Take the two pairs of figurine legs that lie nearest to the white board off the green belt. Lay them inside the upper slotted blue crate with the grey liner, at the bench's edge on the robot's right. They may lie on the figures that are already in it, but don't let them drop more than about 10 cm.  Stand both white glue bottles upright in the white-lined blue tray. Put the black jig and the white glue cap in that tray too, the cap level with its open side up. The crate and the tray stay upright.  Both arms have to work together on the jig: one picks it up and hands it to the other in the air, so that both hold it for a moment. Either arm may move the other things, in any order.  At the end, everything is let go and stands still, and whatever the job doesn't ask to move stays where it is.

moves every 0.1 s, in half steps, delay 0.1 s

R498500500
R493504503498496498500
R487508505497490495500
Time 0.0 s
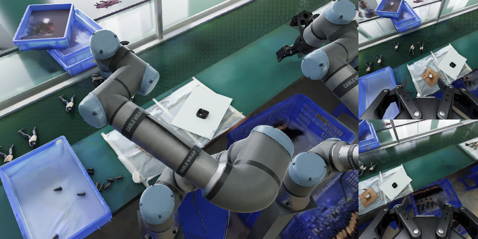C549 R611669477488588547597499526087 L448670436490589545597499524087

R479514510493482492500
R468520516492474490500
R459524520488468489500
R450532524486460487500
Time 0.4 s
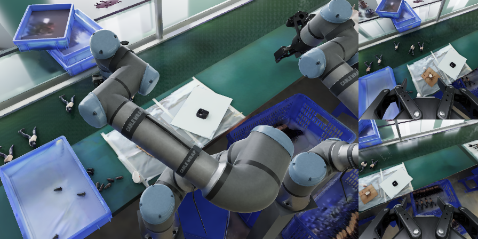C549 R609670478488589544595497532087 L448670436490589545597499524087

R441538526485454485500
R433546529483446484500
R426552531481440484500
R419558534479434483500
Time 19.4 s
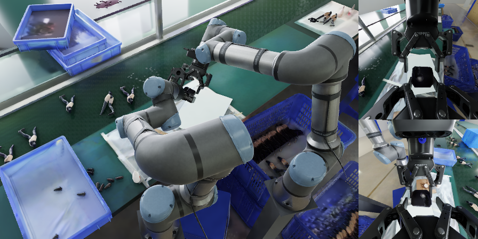C549 R513714477460571441417500556081 L513718475540571558583500444060

R520470529
R518472528
R516480522
R511488515
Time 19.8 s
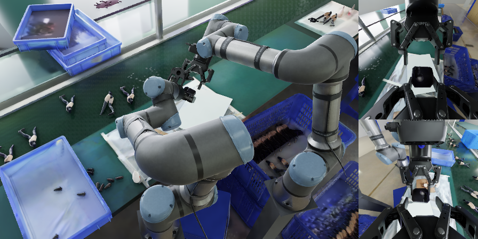C549 R515710480460571441417500556080 L513718475540571558583500444060

R506494509
R503498505
R502502502
hold
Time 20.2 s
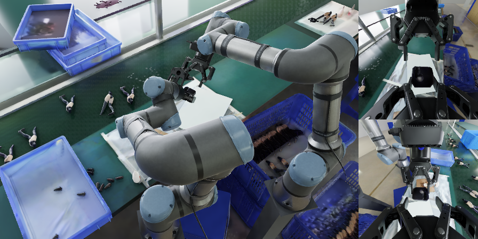C549 R516708481460571441417500556080 L513718475540571558583500444060

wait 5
L493502503
L472506504500496500490
L441512508498490502490
L402520510498482502490
L361528509495476503490
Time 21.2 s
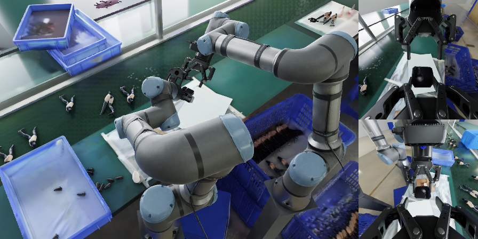C549 R516709482460571441417500556080 L509718476539571559584500445060

L319538504495468503490
L280544496495460505490
L246552481493454505490
L298542479495464503490
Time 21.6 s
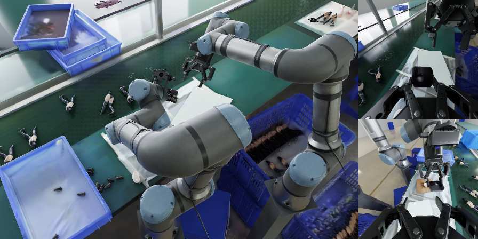C549 R516709482460571441417500556080 L489722477530572562590501456060

L279544461493460503490
L262548439493456503490
L307540445493464503490
L282546421493456503490
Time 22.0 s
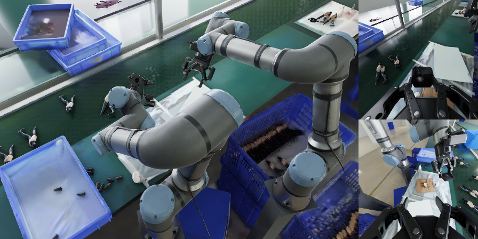C549 R516709482460571441417500556080 L462728473518574565596501472060

L263552392493452503490
L309542408494460501490
L289546379494454501490
L281552349492450500490
